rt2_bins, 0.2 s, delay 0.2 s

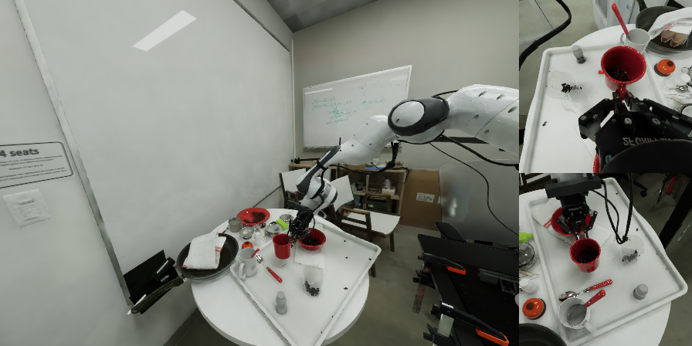R 666 -80 120, 26 58 -77, 91 -42 0, 13. Camera 391 557 658, 55 -79 -26, -83 -55 -7

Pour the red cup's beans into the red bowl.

0 128 128 128 128 128 128 255
